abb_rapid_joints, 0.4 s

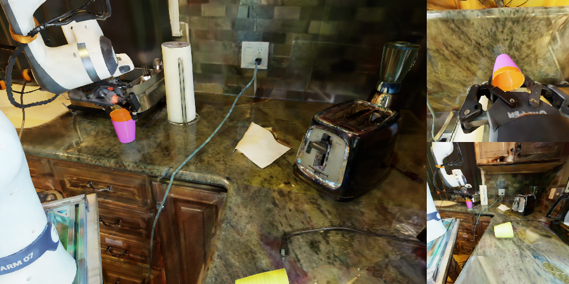R joints 25 3 35 -151 -31 172 37, 219 459 81, 19 28 -94, -80 61 2, 87. Camera 201 -419 474, 31 80 -51, 93 -36 0
MoveAbsJ [25.0,3.3,35.3,-150.7,-30.8,172.5,36.7], vmax, fine, tool0;
g_MoveTo 87.4;

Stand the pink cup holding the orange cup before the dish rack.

MoveAbsJ [39.9,-16.8,28.3,-159.5,7.5,164.3,7.6], vmax, fine, tool0;
g_MoveTo 87.8;
